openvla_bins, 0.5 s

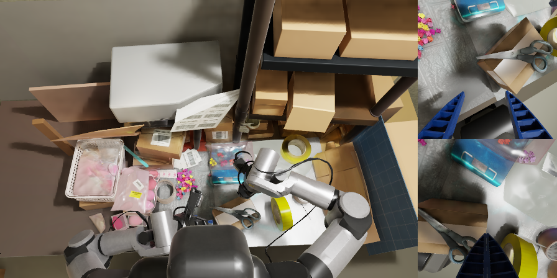R 158 201 1229, -3 35 94, 83 -52 21, 0. L -23 301 1190, 39 9 92, 90 16 -40, 60. Camera 1369, 0 -39 -92

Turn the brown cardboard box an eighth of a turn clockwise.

110 126 146 123 126 117 0 161 157 130 107 139 134 121
